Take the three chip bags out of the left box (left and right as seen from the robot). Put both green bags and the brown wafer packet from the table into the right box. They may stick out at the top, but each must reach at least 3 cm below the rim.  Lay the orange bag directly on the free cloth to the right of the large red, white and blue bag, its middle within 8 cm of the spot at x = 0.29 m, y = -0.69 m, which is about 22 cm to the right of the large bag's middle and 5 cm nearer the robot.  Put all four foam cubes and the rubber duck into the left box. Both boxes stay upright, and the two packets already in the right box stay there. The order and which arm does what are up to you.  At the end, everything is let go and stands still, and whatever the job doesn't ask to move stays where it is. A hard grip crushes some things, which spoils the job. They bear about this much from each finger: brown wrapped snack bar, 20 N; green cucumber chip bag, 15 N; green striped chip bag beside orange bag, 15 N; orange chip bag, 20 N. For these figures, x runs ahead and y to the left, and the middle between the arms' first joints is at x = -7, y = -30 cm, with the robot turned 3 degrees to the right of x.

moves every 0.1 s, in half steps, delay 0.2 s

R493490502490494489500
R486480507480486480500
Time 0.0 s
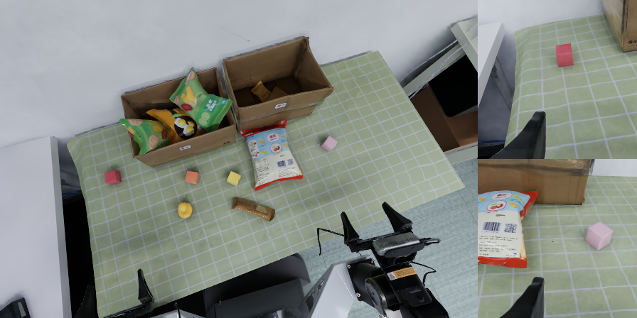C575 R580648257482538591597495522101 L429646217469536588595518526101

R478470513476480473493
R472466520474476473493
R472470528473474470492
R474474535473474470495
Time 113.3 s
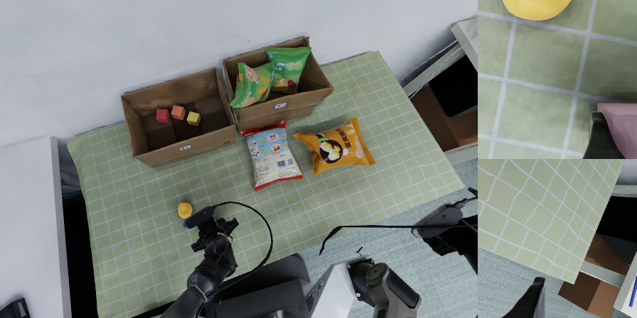C575 R619628257536571560543430557100 L480688246481594528586502551034

L499414502500500500495
L502402501500498500495
L502432501498498499505
L501464498
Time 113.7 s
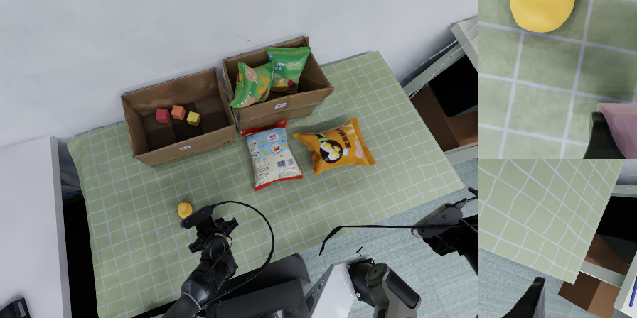C575 R619628257536571560543430557100 L480680246481594529586502551033

L501486498
L502492501
L504492501
L504492501
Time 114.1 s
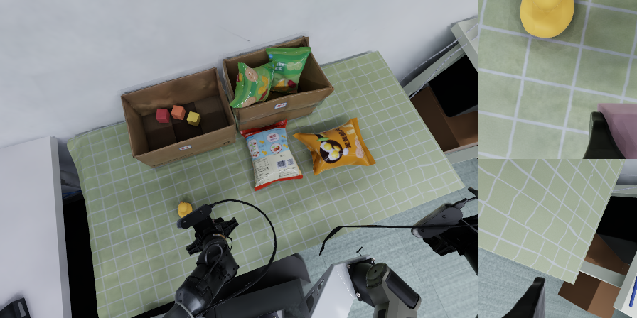C575 R619628257536571560543430557100 L480674246481594528586502551033

L501492502
L501496502
hold
hold
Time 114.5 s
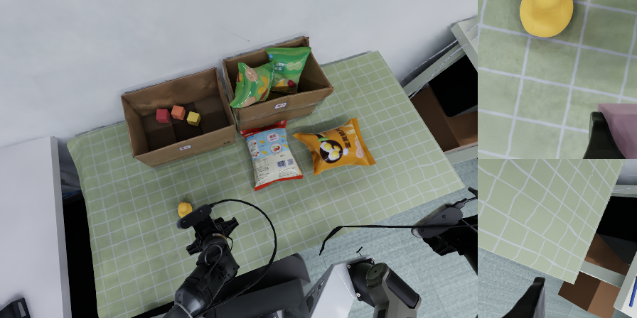C575 R619628257536571560543430557100 L480673246481594528586502552033

hold
L481476534502500499500
L463452569504500499500
L448436594505502497500
L446432597504504499500
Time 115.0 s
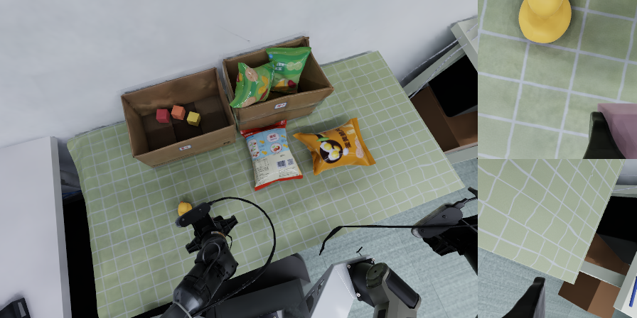C575 R619628257536571560543430557100 L479671249481594528585501552033

L446432597504504499500
L446434597
L446440595502504501500
L446442595502504499500
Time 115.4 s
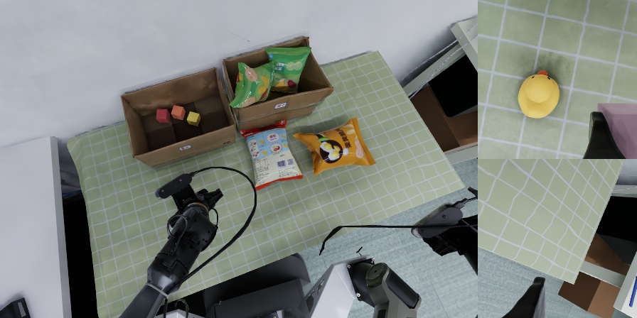C575 R619628257536571560543430557100 L470659266483593532585497552033

L453454585
L457464576
L463470569500504500500
L476486543
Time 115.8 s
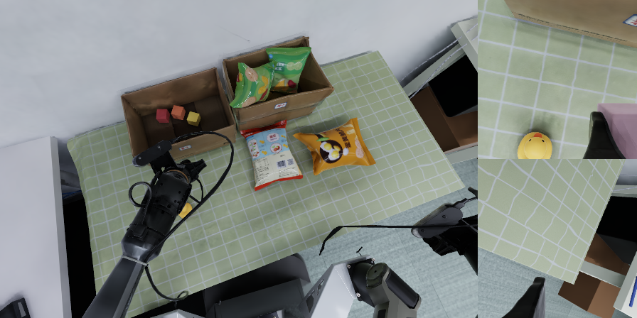C575 R619628257536571560543430557100 L461648282485592535586495551033

L475488547
L471488556500502500500
L465484569
L473492549
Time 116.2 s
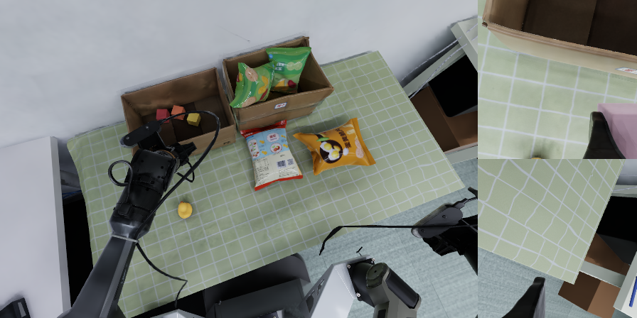C575 R619628257536571560543430557100 L456644291485592535586495550033

L472502551504502499500
L470510560507502498500
L464512575509502498500
L466530574509502498500
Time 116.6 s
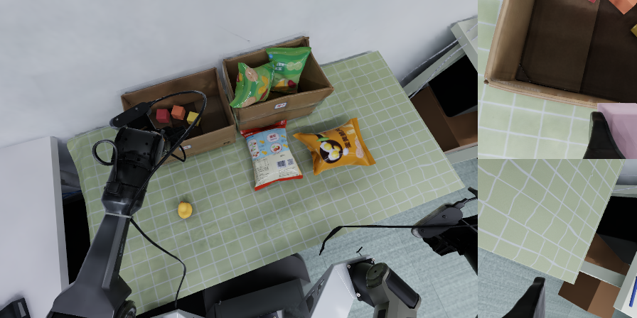C575 R619628257536571560543430557100 L451642301485592536586494550033

L470550567
L473564563
L481574557500502500500
L485580548498502499500
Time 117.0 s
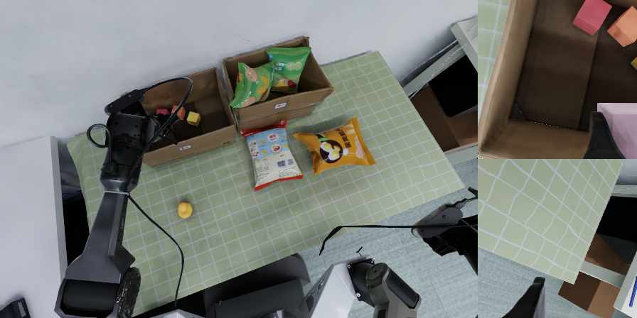C575 R619628257536571560543430557100 L445647311486591539586492550033

L491582541498502499500
L496556530
L497558528
L494564531
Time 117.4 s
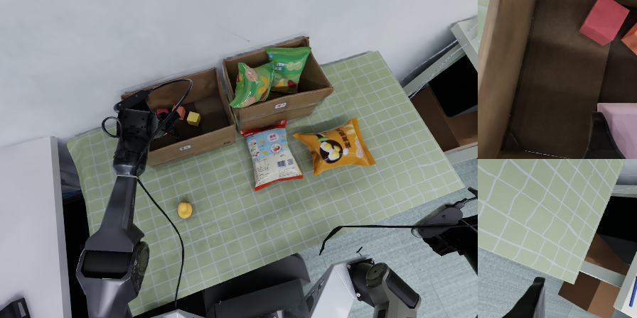C575 R619628257536571560543430557100 L442660317486593535587494550033

L493570535
L494558530
L495550526
L496540524
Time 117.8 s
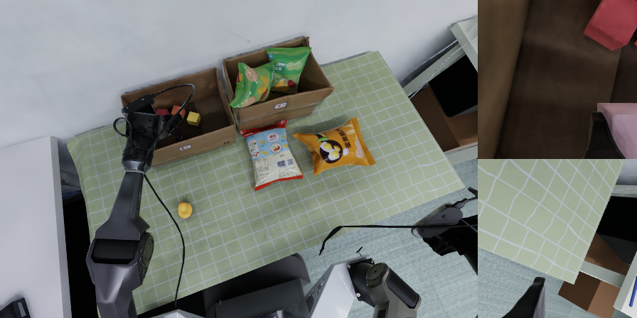C575 R619628257536571560543430557100 L441670320487593535587494549033

L496536524
L496534522
L497530520
L500524516
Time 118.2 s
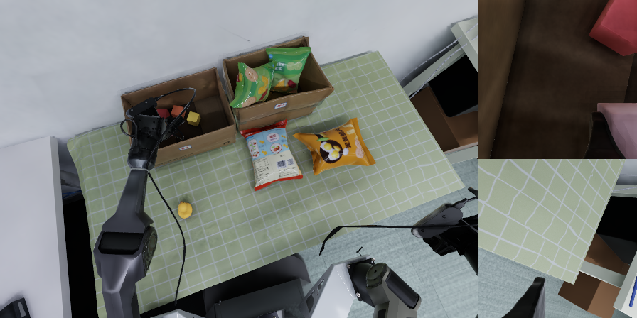C575 R619628257536571560543430557100 L441677323487593535587494549033

L500520516
L498518516
L498518516
L498518514
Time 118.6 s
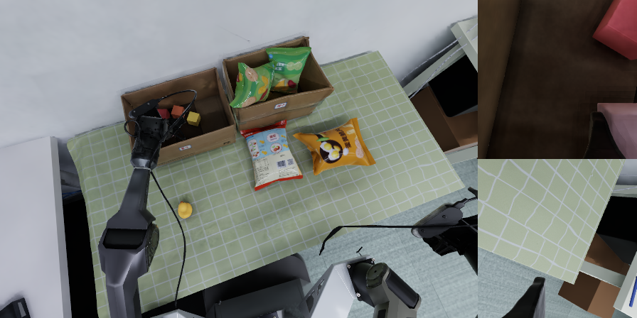C575 R619628257536571560543430557100 L440681324487593535587494549033

L499514512504500499516
L499508512504500499516
L499504510504500499509
L499502510
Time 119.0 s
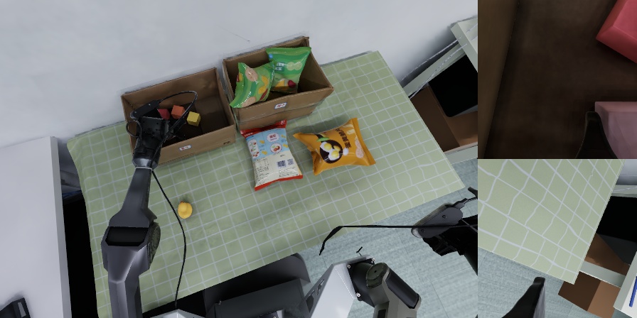C575 R619628257536571560543430557100 L440684324487593535587494550044

L500504508
L502504507
L500504506
L501502504
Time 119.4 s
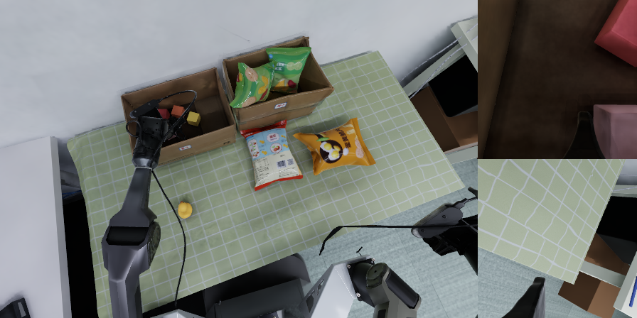C575 R619628257536571560543430557100 L440684325487592536587493550048

hold
hold
hold
hold
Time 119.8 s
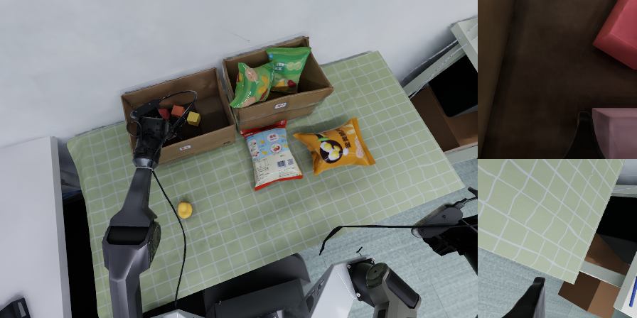C575 R619628257536571560543430557100 L440684326487592537587493549048

L505456487
L510412471
L514376462
L516358457
L520362449502502501500
L524372440502504501500
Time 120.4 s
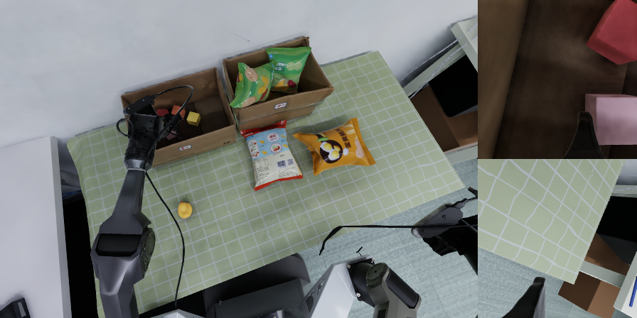C575 R619628257536571560543430557100 L440671323487591538586492550048

L532396417493514502514
L537416400483522502514
L536460394481528503521
L535494398481532503515
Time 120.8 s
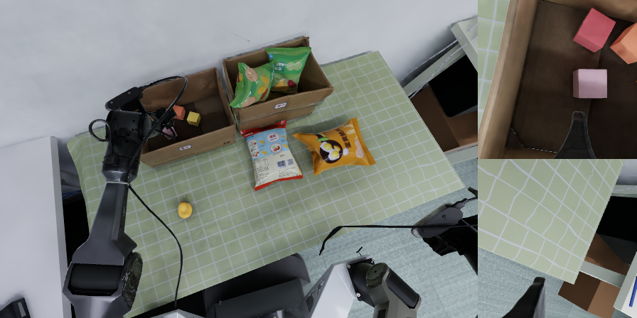C575 R619628257536571560543430557100 L443649314488591540588491547058

L532516401482532504508
L524514438491522502500
L525518445493522502500
L526524439493526502500
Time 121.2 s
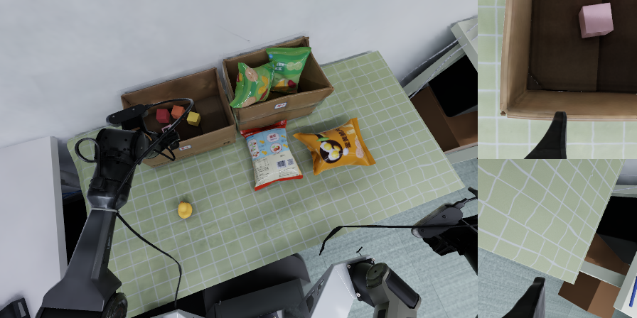C575 R619628257536571560543430557100 L447647298492594532594497533076

L528532425491532502500
L523522444494524500500
L522524446494524500500
L524530440493526502500
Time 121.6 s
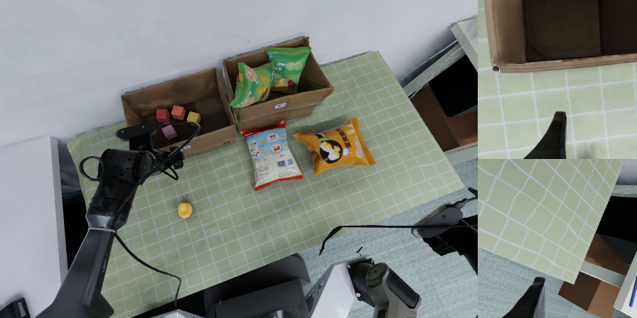C575 R619628257536571560543430557100 L450651288496596528598498521077

L528540427491530502500
L523530444493522502500
L523530444493522502500
L524532440493526502500
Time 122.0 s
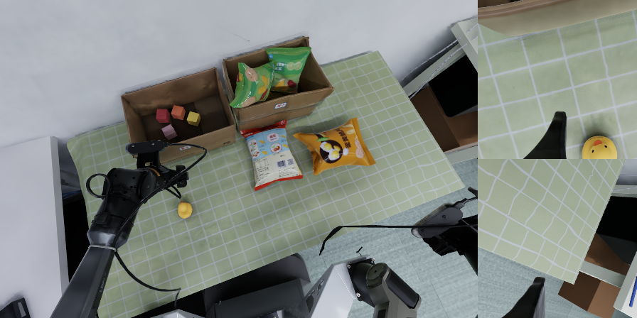C575 R619628257536571560543430557100 L452656278498597524600500508077

L524538432493528502500
L521530445494522500500
L518524453494520500500
L517520457496518501500
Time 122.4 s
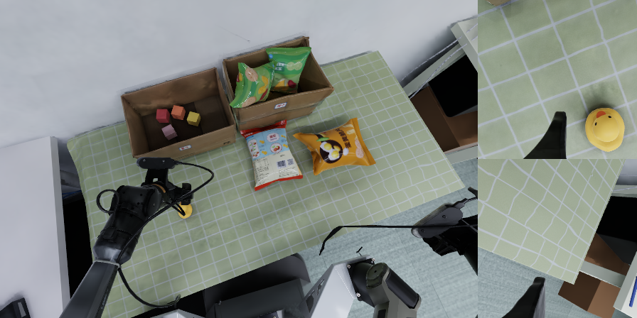C575 R619628257536571560543430557100 L455662269500598521600501495077

L517520459496516501500
L516518463496514501500
L512516468496512501500
L511512474496510501500
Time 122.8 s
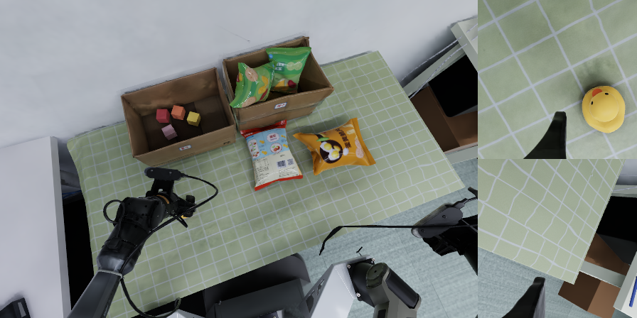C575 R619628257536571560543430557100 L457665262502598518599501487077

L510510476498510501500
L510510478498510499500
L510510478498508499500
L510510478496508499500
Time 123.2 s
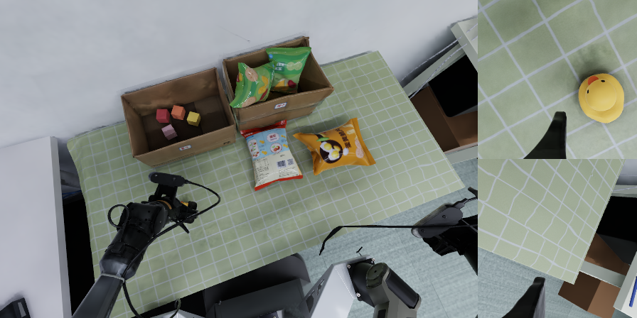C575 R619628257536571560543430557100 L458667259502599516598501482077

L509506482498506501500
L508504486
L507502489
L503500490
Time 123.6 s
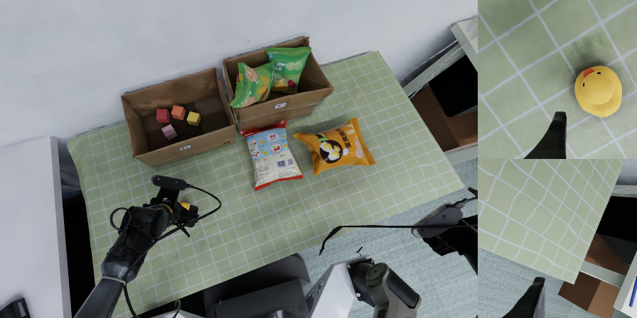C575 R619628257536571560543430557100 L458669257503599516598500479077

L503500490
L503500490
L502502492
L501502496
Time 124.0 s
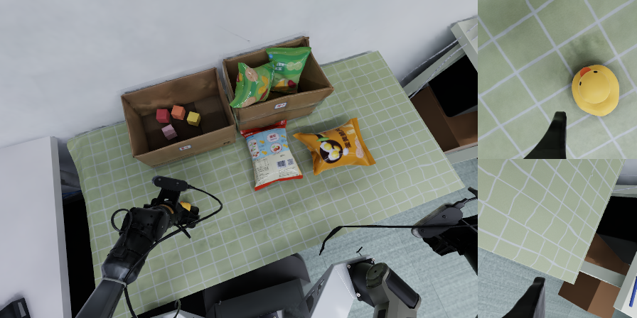C575 R619628257536571560543430557100 L459669257503599516598500479077

hold
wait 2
L493528504
L489558510
L486574515
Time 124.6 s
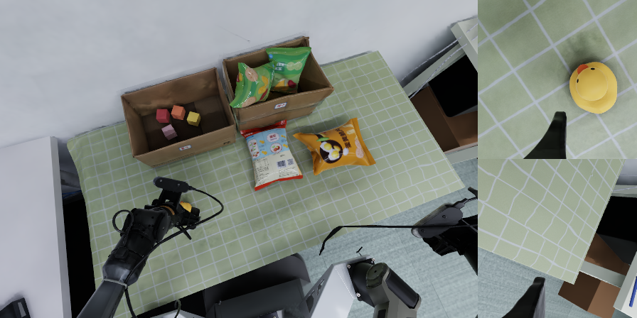C575 R619628257536571560543430557100 L459669256503599515598501478077

L488586513498500499495
L490588514498500499495
L493586513501500498494
L494558509501498498492
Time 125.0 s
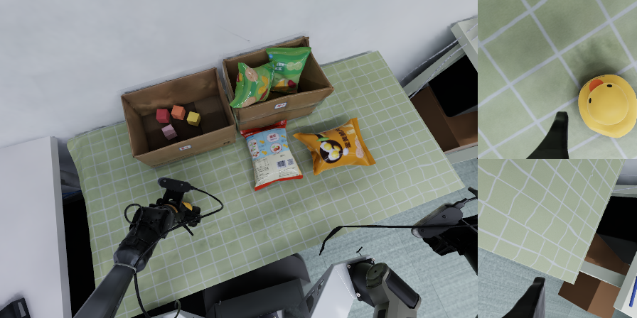C575 R619628257536571560543430557100 L458680258502599515597501477073

L495530505501498498493
L495512503501498498492
L498508501498498499492
L496510499498498499492
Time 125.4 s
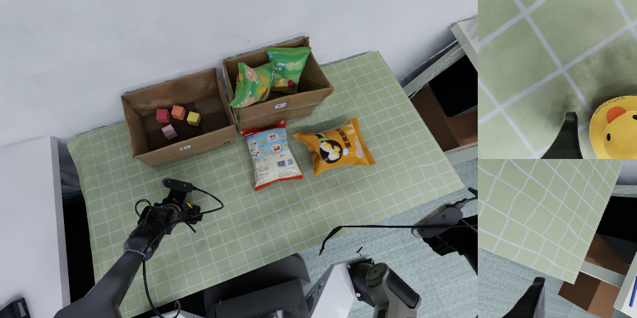C575 R619628257536571560543430557100 L458688259503599516597501476063

L496510499498496499492
L496506501498498499492
L498504501500498500492
L499504502500498500492
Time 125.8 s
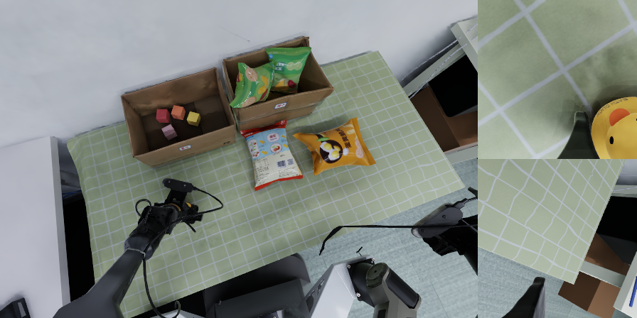C575 R619628257536571560543430557100 L458689259503599515597501476051

L501502502501500498492
L500470500500500500492
L502440501500500500492
L502412501500500500495
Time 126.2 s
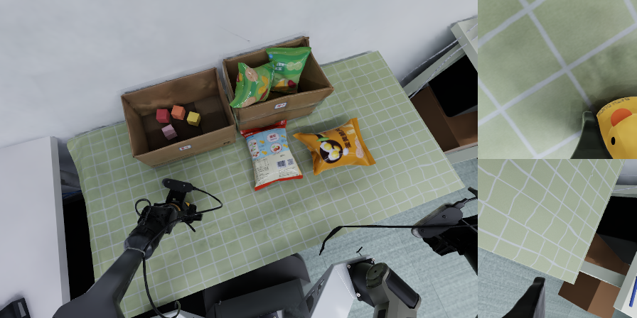C575 R619628257536571560543430557100 L457689259503599515597500477043

L500400500500500500506
L501430498
L499462496
L499484496
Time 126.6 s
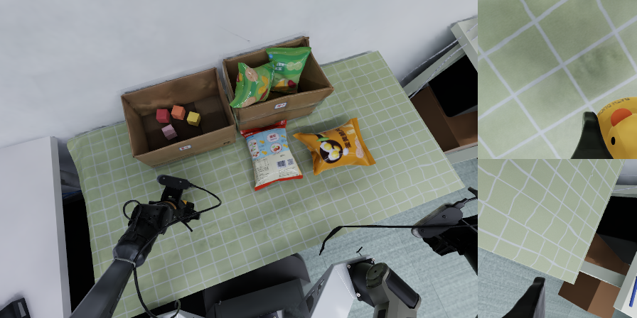C575 R619628257536571560543430557100 L458678260504599515597500477042

L499490498
L498490499
L498490499
L498490499
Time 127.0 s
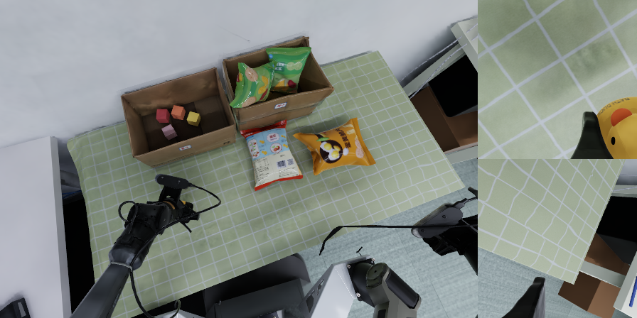C575 R619628257536571560543430557100 L458676259504599515597500478042

L500494500
hold
hold
hold
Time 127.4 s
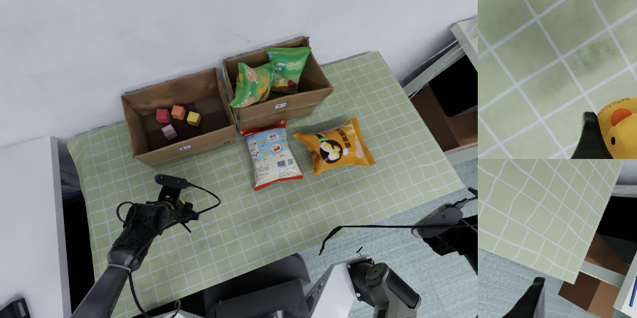C575 R619628257536571560543430557100 L458674259504599515598500478042

hold
L497472534507504498500
L494444569514506495500
L492424593518508494500
L491422599518506494500
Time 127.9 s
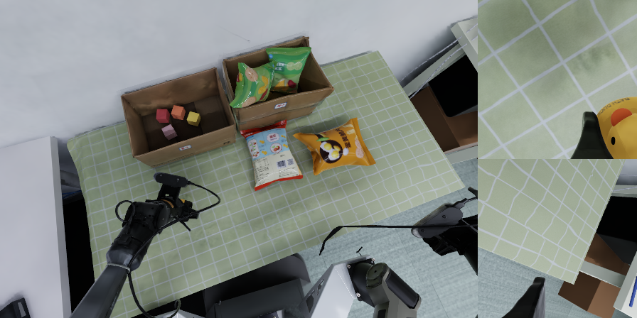C575 R619628257536571560543430557100 L457672262504598517597500477042

L492426595516506494500
L492428593515508491500
L494430595515508491500
L493432599515508491500
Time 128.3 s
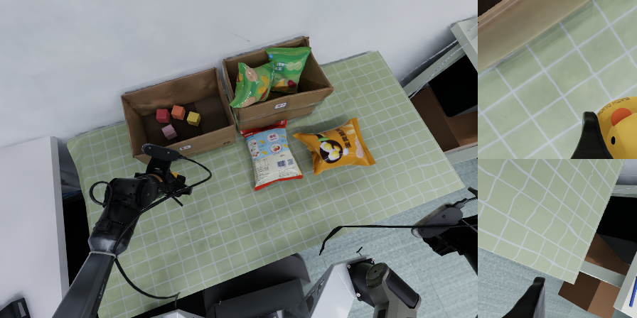C575 R619628257536571560543430557100 L456657280507595529597501474042

L495446592515508491500
L495460581512508493500
L497470574510506492500
L497486576510506494500
